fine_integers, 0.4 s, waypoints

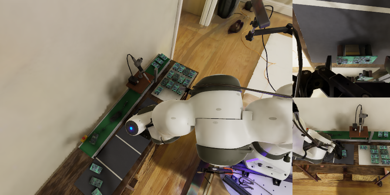R 518 11 28, 4 -66 -75, 100 4 2, 88. Camera 311 430 993, 27 -43 -86, -85 -53 0
51818,1120,2774,17632,18170,-6533,8794

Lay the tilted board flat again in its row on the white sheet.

51176,1393,2313,20885,21817,-1823,8800
